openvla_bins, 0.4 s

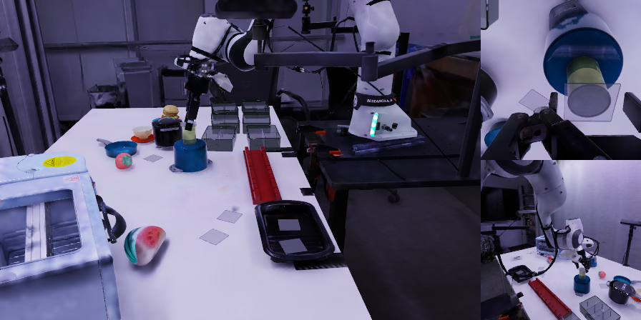R -167 -111 1298, -25 91 33, 15 37 -92, 71. Camera 534, 0 -92 -38

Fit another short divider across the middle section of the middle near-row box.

135 130 130 123 112 166 205
